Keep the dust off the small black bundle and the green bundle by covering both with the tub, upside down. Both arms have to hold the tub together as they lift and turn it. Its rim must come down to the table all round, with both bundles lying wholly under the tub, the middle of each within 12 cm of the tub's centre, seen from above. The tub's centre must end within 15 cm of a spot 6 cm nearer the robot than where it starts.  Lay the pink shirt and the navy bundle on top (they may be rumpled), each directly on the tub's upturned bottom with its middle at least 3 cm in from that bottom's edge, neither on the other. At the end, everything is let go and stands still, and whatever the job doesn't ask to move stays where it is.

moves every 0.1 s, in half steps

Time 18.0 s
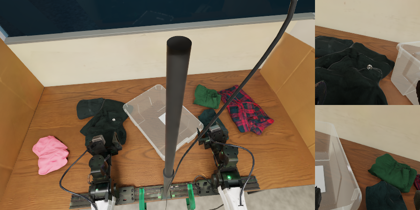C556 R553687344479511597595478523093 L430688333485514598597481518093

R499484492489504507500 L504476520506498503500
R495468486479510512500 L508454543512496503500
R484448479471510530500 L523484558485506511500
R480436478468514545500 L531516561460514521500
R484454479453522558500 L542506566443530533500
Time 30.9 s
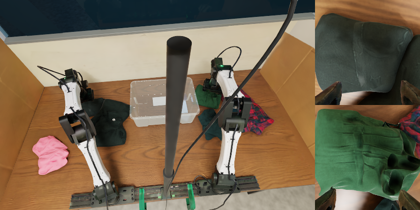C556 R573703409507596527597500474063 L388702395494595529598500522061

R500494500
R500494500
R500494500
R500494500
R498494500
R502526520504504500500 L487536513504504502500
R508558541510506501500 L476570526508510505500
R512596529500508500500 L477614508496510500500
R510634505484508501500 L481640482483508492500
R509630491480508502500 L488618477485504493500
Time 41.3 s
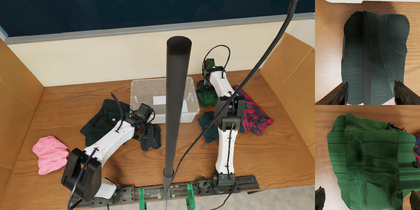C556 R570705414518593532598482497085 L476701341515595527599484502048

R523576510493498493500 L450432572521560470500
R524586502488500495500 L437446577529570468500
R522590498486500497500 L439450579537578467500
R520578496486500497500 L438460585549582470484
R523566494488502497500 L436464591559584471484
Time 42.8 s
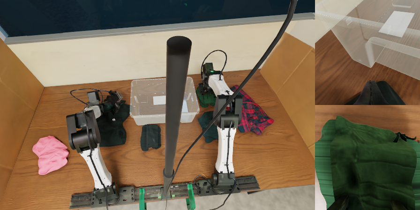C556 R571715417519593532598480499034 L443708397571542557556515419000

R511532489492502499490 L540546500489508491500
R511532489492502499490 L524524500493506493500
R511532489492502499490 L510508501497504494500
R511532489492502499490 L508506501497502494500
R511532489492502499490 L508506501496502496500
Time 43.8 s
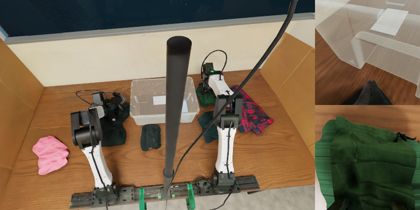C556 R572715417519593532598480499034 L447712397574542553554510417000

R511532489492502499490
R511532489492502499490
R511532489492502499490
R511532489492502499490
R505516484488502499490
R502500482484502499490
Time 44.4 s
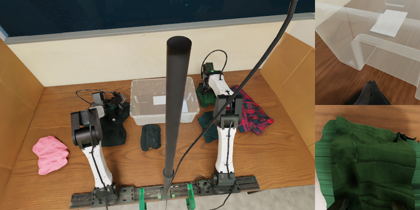C556 R572715417519593531598481500034 L448712397574542552554509416000

R495484488488502505490
R489468491493500509490
R482446500504498524490
R479424508513498539490
R487396513525496538490
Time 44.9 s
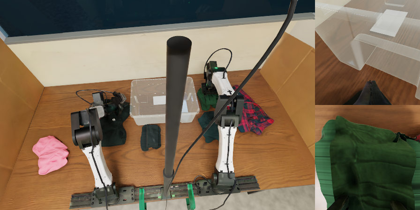C556 R574714413510597522599490499034 L448712397574542552554510416000

R495370516535496531490
R509336491539492517490
R519306462541490508490
R518298433538490503490
R509308415532492501490
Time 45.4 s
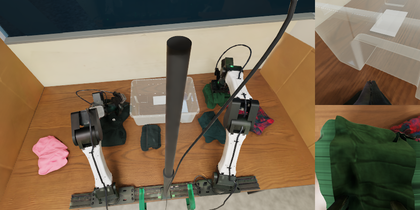C556 R581697405503595531600498498034 L448712397574542552554510416000

R489334397524492502490
R474356385518490504490
R458374382516492503490
R450382379516494503490
R438394378516496503490
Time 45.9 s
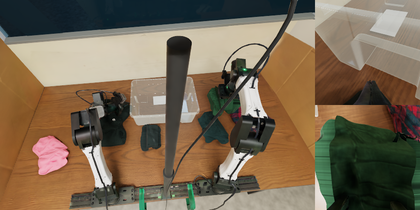C556 R579679380502595530600498499034 L448712397574542552554510416000

R430404379516496503490
R414422384514498505490
R407436388512500505490
R401454395512504505490
R400466401512508503490
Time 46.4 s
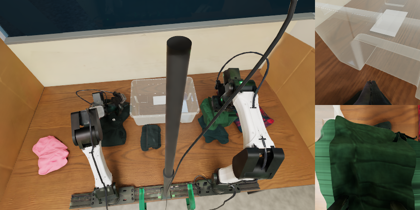C556 R563672356499596528600500504034 L448712397574542552554510416000

R395484413514510505490
R395498421514512505490
R391518436515510507490
R388528454517510510490
R390544468515510511490
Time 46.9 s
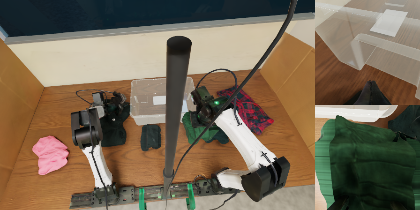C556 R539681343498596528600500508034 L448712397574542552554510416000

R393554479515508511490
R404568492513506509490
R412582500509504507490
R433590506506504505490
R447590509504502502490
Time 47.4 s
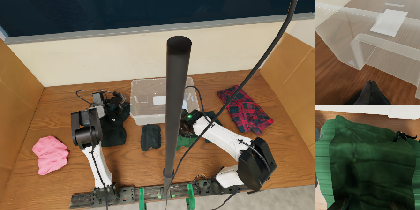C556 R520703343496595530600501509034 L448712397574542552554510416000

R474574500500502500490
R489558489498500496490
R493524489
R486498497508500505490
R486490497507500507514
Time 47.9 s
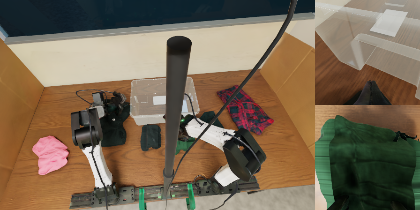C556 R520714343501597526600497509034 L448712397574542552554510416000

R486492495507500507511
R486490495505500507509
R486486495505500507500
R486486495505500507500
R486486495505500507500
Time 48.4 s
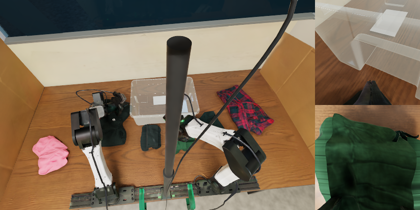C556 R520715342501596526600497508045 L448712397574542552554510416000

R486486495506500505500
R490486497506500505500
R494486499504500504500
R498488504
R498492504
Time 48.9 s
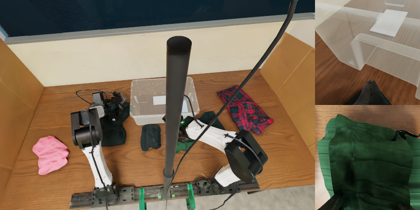C556 R519714342499596528600499508045 L448712397574542552554510416000

R498496502
R498496502
R498496502
R498496502
R498496502
R498496502
R498498502
R498498502
hold
R498498502
R507472485498500498500
R517446465493498493500
R508420477496490500500
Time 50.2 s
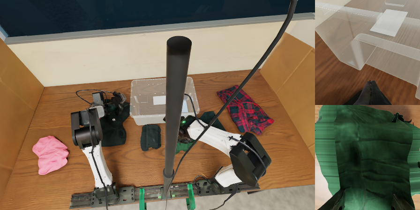C556 R522709337503597524599495509045 L448712397574542552554510416000

R492412499501482510500
R511432531498466522500
R537454553492450527500
R565476564491438531500
R565486562495428538500
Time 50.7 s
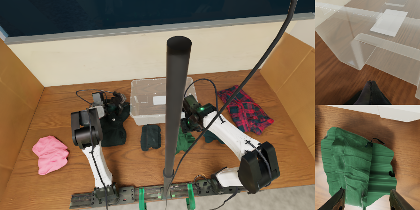C556 R532697346485597522597509523045 L448712397574542552554510416000

R565496560506420543492
R565500564516416548492
R568504576533414553483
R570502592549416557487
R568504618577418557480
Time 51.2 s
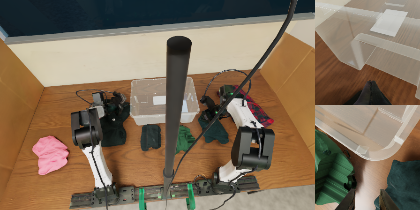C556 R553699363452585520576529558021 L448712397574542552554510416000

R566506644601422557485
R543510652612432550484
R519512650617444542491
R487512625589462534500
R469518602560476529500
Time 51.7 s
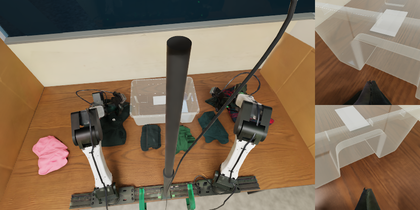C556 R564706396427550547548489587000 L448712397574542552554510416000

R454532564522484524500
R439548537496488522500
R451540514486492517500
R474526504489496513500
R492510501493498511500
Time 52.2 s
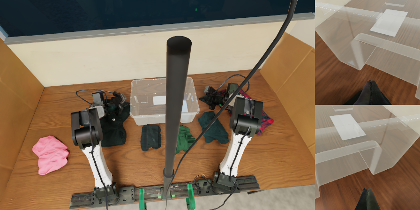C556 R556711403422543545544487589000 L448712397574542552554510416000

R496510500495498510500
R496510500495498510500
R494512497495498510500
R496512498497498508500
R498506498
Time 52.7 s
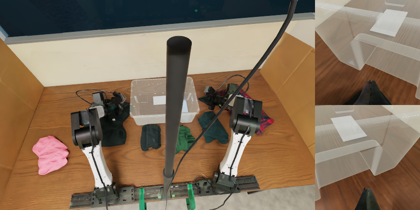C556 R556712403420542544544490589000 L448712397574542552554510416000

hold
hold
hold
hold
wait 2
R484518501 L518516504502500502500
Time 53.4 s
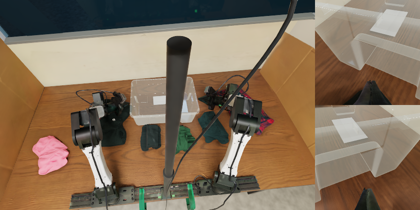C556 R556712403420540544543489589000 L448712397574542553554511416000

R464532501 L536530507503502506500
R439534485492496503500 L560530497500508502500
R420532469481492506500 L576526483494512495500
R423518463483488511500 L575514470493516489500
R431506462485484513500 L572508460489520485500
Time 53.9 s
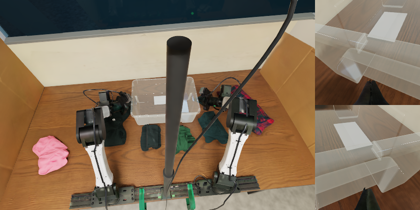C556 R548714404418538543542489590000 L455713399575541552551516415000

R420500453486478517500 L587504451489526483500
R406496446488472519500 L603500443490534479500
R408494446488472519500 L601500443490534479500
R408494446488472519500 L599500444492534479500
R406468448490466525500 L601474445492542473500
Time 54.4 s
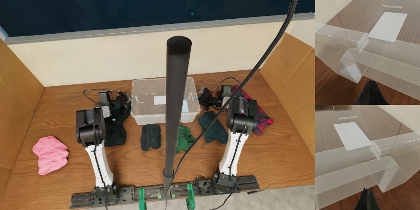C556 R548714403418538543542491590000 L455713399575541552551515415000

R404442449489462531500 L603448445493550467500
R405422458489462535500 L603426451489550461500
R408402470493462538500 L602410461494550457500
R410388476486468543500 L601394465486546451500
R412382478478474546500 L601384465477540444500
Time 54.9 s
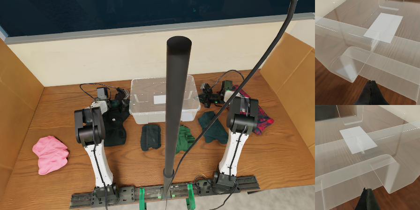C556 R548707402415538535541508591000 L454708399579542544549497413000

R414382474461480551500 L599376465465534441500
R416376475449484552500 L598372462453528438500
R416372475433492554500 L597368464439522434500
R418372477423498555500 L596366462426514431500
R418376471407504556500 L594368460414508430500
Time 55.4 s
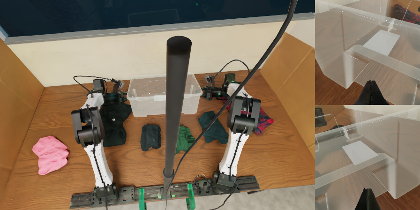C556 R547694403411534530544552573000 L455695399585538537552453429000

R421374467399508555500 L592370458404502431500
R423372463391512555500 L590370454398498431500
R425368459387514554500 L589366452395494433500
R425360457381518556500 L587364445385490434500
R426356455377522555500 L585350443383486434500
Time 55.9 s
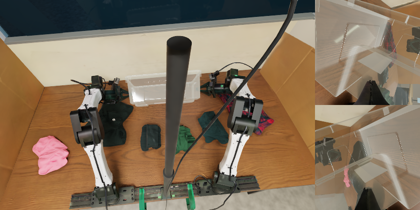C556 R548684401410534527536593503000 L455688395587538532541409497000

R424362451375524555500 L583342445387484436500
R424370447373524553500 L583342443387482438500
R425382443371524553500 L583350443389480440500
R427392441373524551500 L581360443392480444500
R429398436375524547500 L580366435392478444500
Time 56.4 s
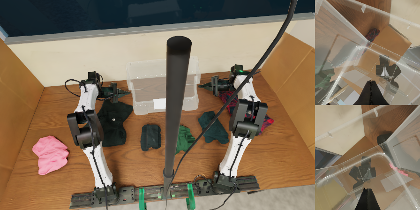C556 R548673396410534527502565424000 L455678390586542529508433574000

R432402428378526545500 L578368431396478447500
R435406422390524541500 L577372420404478449500
R437414414397522535500 L575378418414480454500
R441434394407518530500 L569390402429482462500
R446452385420516523500 L566406385437482466500
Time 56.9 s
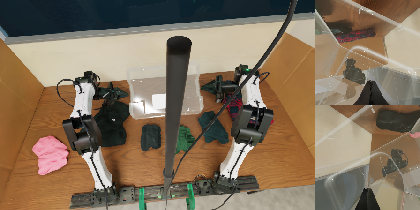C556 R548665384411538526472500404000 L455670378584547526476490597000

R451470369431516510500 L566430367442482475500
R454478359440514499500 L563448357445482483500
R454492363457506486500 L562468363456488496500
R453504373470498479500 L561484375468494503500
R451518391488480471500 L565500395485510513500
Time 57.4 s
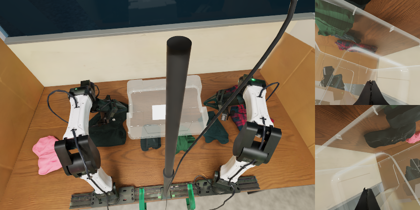C556 R549669362422558522456475414000 L456670356573564523459515590000

R448530401503464466500 L566514405496524518500
R443534417515448467500 L569522424504534518500
R438534424520438474500 L572524432511542515500
R434540450523436484500 L578530455516544503500
R428546470524438496500 L585534473519544494500
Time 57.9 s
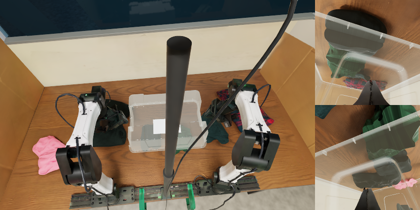C556 R550683353445583508472491404000 L456683347550585513468505595000

R424558477519450510500 L588546482514538481500
R420570477510462523500 L590558482509530471500
R418574469499472530500 L591564474501524462500
R415570460493478536500 L589564466496520459500
R415552456491480537500 L588552460492520459500
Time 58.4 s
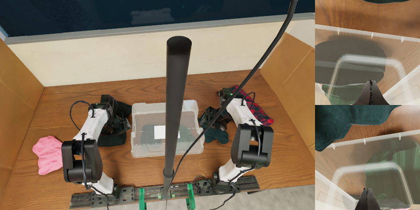C556 R550703353452588506483497401000 L456702347544589513475499597000

R418534455491482537500 L588536460492518459500
R417518457491482537500 L588520461490518459500
R418510455489484537500 L586510459490516459500
R419494461493484538500 L585496465494516457500
R419482467495484538500 L585484471496516457500
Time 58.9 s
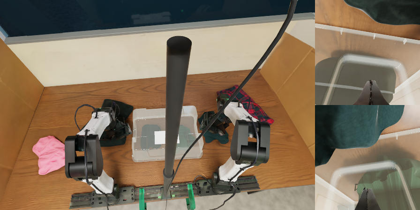C556 R550711351453588502483493402000 L456710345544590508475503597000

R442492477498486526500 L561496471494512471500
R467504485503488512500 L537508471493508483500
R487508491504490502500 L517516469491504491500
R509514493503492494500 L497522470490502499500
R527496492502492496500 L479506468490504499500
R545482492500492496500 L460488470492502499500
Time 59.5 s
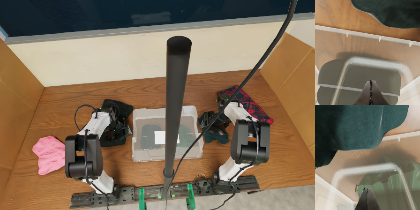C556 R551711350453588501485493401000 L455711341544590504477507597000

R540480498502492496500 L465486483
R526486506507492495500 L478488502506502501500
R512494501505492494500 L492492505506504501500
R510496495503494494500 L494494501
R510496497503494494500 L494494501
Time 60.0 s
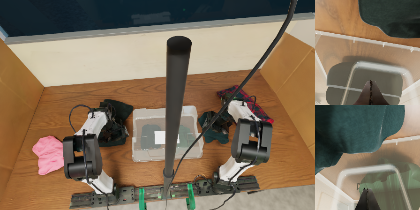C556 R554709351452588502486495401000 L452710340544590503478508597000

R510496497503496494500 L494494501
R510496499503496494500 L494494501
R508498499 L496496502
R506498501
R504498500
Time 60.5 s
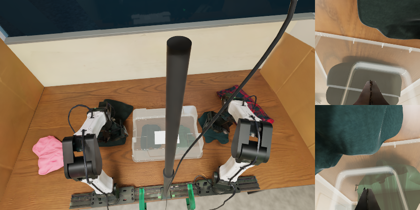C556 R555709351454589501488495401000 L451709341544590503478507597000

R504496500
hold
hold
hold
hold
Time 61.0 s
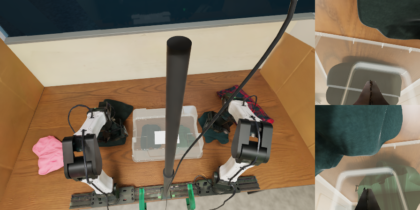C556 R556709351455589501488496401000 L451709341544590503478507597000

hold
hold
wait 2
R504492496 L465480487502502504500
R508484495498498498500 L430466474499504508500
R520480502501492492500 L385462480507500517500
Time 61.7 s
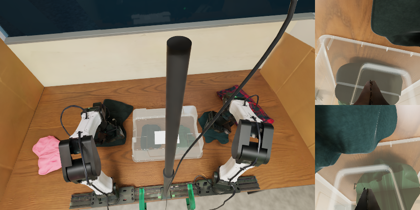C556 R556707350455589500488494401000 L444706337544590502475510596000

R527482510503486484500 L358472492516498527500
R535486515506480476514 L345484486511494535514
R539492513507474470507 L343490480505492539507
R539496513505472466511 L343492476499490538513
R539498513503470466506 L342494472495490536508
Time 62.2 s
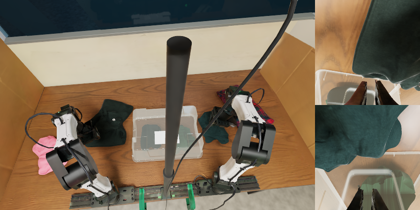C556 R563702353468595502499501400012 L413700335525596514463496593013

R537498513501468466517 L342498468487490533519
R535500515499466466512 L344506466481488528514
R533504515497466466518 L347510464476488526520
R531504515497466466513 L349508463472488524514
R529502515495470469513 L350508465472490520511
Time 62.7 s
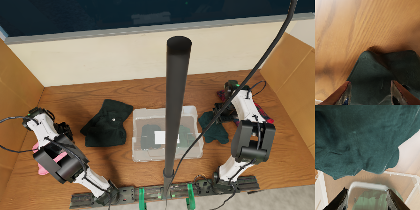C556 R570698356488599501518503402041 L382697330507599510451495587042

R527502516494472471508 L350510465473492514505
R523504516494478479500 L354512467477496508500
R519506514493482485500 L356514469482500504500
R519506516495488492500 L367516480490500505500
R519508518497494494500 L374518489495500508500
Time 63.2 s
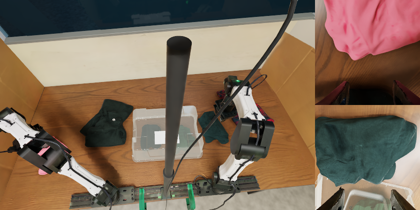C556 R574695360497600501528502404046 L352694326501600503445498584045

R513512511494496495500 L422520495495502506500
R508516505494498497500 L462524495494504501500
R506518501494498497500 L490524497490504497500
R506516501494498497500 L494526497490504497500
R506518501494500497500 L494528497490502497500
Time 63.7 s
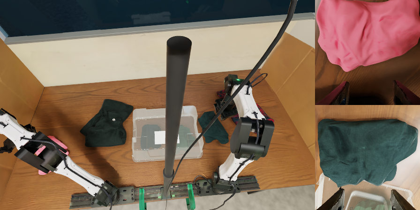C556 R575695361498600501529502404046 L346694325499600504446496584045

R506518501494500497500 L496530498490502497500
R504514500494500499500 L496526498492502497500
R502510500 L498514500
R502504502 L500506500
hold
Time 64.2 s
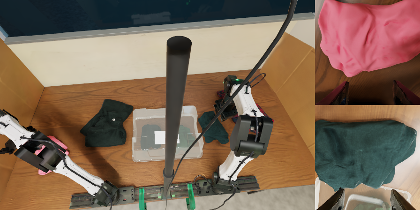C556 R575697361499600498529499404046 L345697324500600500446500584046

hold
hold
hold
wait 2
R499532510506502499500 L487532509504498502500
R500564520512504499500 L473564516505496507500
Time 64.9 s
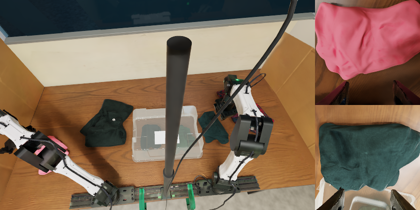C556 R576698364500600504529504404046 L342699326496600502446496584046

R496594500504506500500 L483594511502494500506
R492604475494506501500 L500606502497492492506
R488606455486508503500 L514608495493492485506
R485606442480506502500 L519606492491492483500
R486590451482506502500 L519588490493492487500
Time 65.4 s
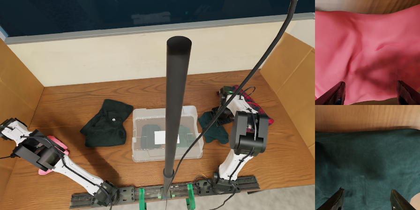C556 R576717361499600503528503404046 L340718327499600501445499583053

R491574465488506501500 L515572493497494492500
R492556477492504501500 L513554493499494494500
R492548477492504501500 L510548495498494496500
R492540479494504501500 L512548495499496494500
R492536477494504501500 L512552495497496494500
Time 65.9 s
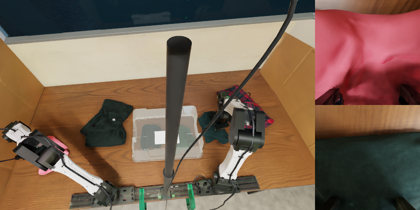C556 R576726361499600501527501404046 L341723327499600500444499583054

R492528477494502501493 L512554495497496494490
R490526477494502501493 L513554493497496494490
R490524475492502501484 L512552495499496494480
R490524473492502501487 L512550497499496492484
R490524471490502501493 L514550497499496492491
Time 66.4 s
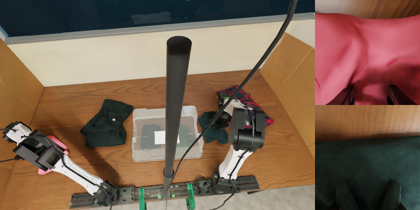C556 R576726361500600502527502404034 L340724326497600499444499583032

R490524471490504501494 L516550497499496490500
R490524471490502501494 L518550498499496490500
R490522471490502501504 L516550497499496490500
R490520473490502501490 L518548498499496490483
R490520473490502501490 L518548498499496490483
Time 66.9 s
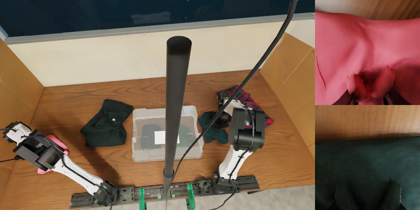C556 R576727361500600503527503404034 L340724326497600499444499583025

R490518473490502501490 L518546498499496490476
R490516473490502503490 L518544498499496488477
R490516473490502501490 L518544498499496488477
R490516475492502501490 L518544498499496490490
R492516475492502501490 L518544498499496490490
R490516475492502501490 L518544498499496488490
R490516473490502501490 L518544498499496488490
R490516473490502501490 L518544498499496490490
R492516475492502501490 L518544498499496490490
R492516475492502501490 L518544498499496490490
R490516475492502501490 L518544498499496490490
R490516473490502501490 L518544498499496488490
R490516473490502501490 L518544498499496490490
R490516475492502501490 L518544498499496490490
R490516475492502501490 L518544498499496490490
R490516475490502501490 L518544498499496490490
R490516473490502501490 L518544498499496488490
R492516475492502501490 L518544498499496488490
R500500500500500500490 L500500500500500500490
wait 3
R501484490496500502490 L506486497500500496490
R504466482492498501490 L513470493499500494490
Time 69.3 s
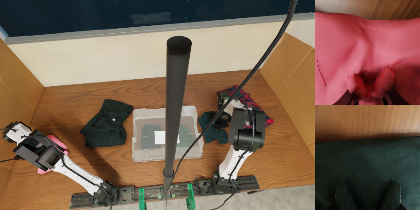C556 R576726360500600501527501404034 L340723326498600499444500583023

R508444483492498501490 L512450497
R514424499498498500490 L508438501500500498478
R519398518506500501490 L502420504504498500482
R518382526510500499490 L493404507508496503482
R516370544518500498490 L483394515511496509482
